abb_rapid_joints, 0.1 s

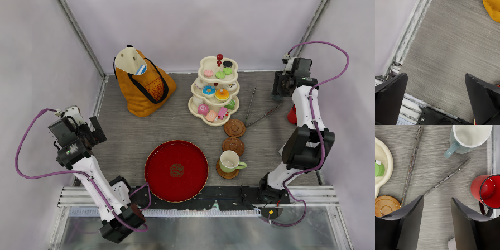R joints -14 94 86 -39 -5 -7, 420 -391 211, 68 -6 -73, -8 -100 1, 39. L joints 39 44 60 -57 10 9, 178 418 248, 69 33 -65, 43 -90 -1, 86. Camera -185 -6 963, 50 4 -86, 1 -100 -4
T_ROB_R: MoveAbsJ [-13.8,93.9,85.8,-39.3,-5.2,-6.8], vmax, fine, tool0;
T_ROB_R: g_MoveTo 38.8;
T_ROB_L: MoveAbsJ [38.6,43.7,59.7,-56.6,9.9,9.0], vmax, fine, tool0;
T_ROB_L: g_MoveTo 85.9;

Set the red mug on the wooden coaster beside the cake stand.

T_ROB_R: MoveAbsJ [-22.2,101.4,86.3,-37.0,-6.6,-9.8], vmax, fine, tool0;
T_ROB_R: g_MoveTo 38.2;
